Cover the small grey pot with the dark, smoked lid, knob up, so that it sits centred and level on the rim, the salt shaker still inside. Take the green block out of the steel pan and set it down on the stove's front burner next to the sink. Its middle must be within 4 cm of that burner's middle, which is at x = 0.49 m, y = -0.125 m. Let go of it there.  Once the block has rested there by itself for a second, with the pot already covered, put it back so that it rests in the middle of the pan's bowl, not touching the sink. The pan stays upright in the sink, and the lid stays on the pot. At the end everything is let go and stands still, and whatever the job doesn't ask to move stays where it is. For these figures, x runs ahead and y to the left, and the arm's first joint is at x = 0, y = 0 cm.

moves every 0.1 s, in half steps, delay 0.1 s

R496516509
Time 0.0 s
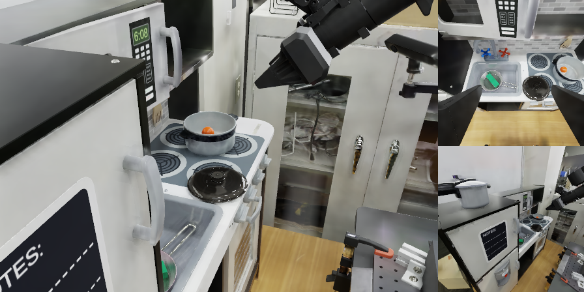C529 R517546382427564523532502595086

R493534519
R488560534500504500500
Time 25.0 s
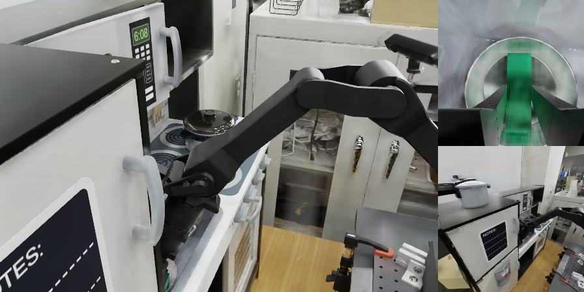C529 R468632366454589500517509598024

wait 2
R502502501499500497527
R500502500499500497527
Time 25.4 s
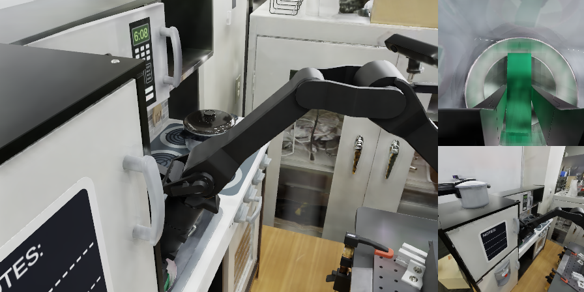C529 R468632366455589500517509598025

R499500502500500500525
R499500502500500500505
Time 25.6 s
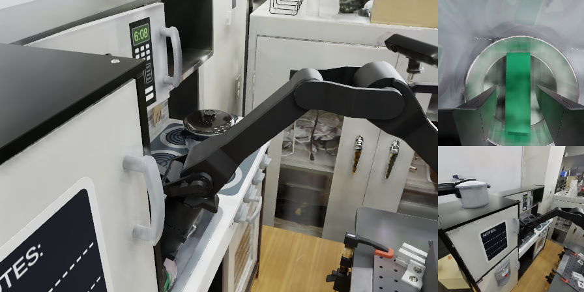C529 R468632366455589500517509598049

hold
hold
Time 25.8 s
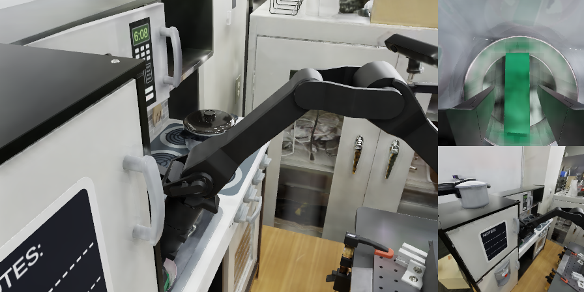C529 R468632366455589500517509598050

hold
hold
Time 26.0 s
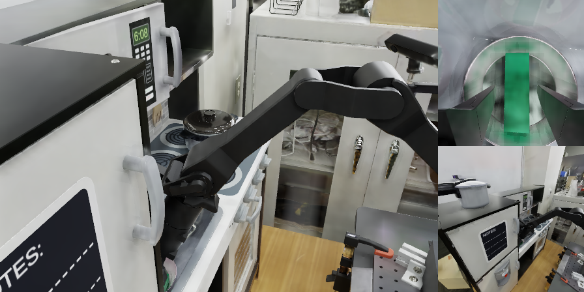C529 R468632366455589500517509598050

R500488500502500505500
R501478498502500510500
R512464503503504508500
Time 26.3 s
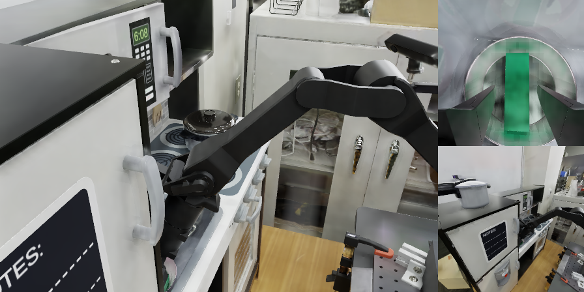C529 R468631366454589500517509598050

R521454508504508506500
R541434520505514507500
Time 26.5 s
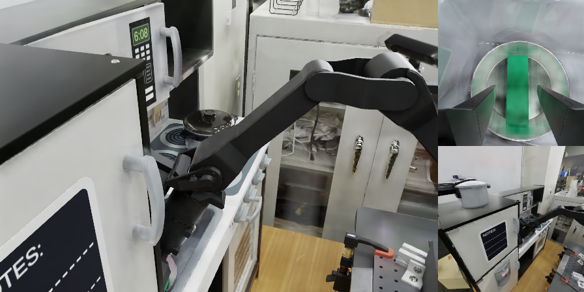C529 R469627366451587501517508598050

R557422530506518510500
R568418539506520510500
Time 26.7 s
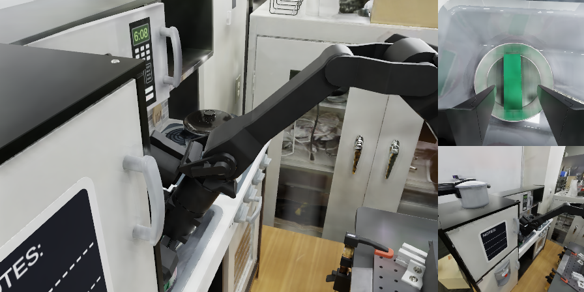C529 R474620368449586505522507597050

R570418543506522510500
R571418541508522511500
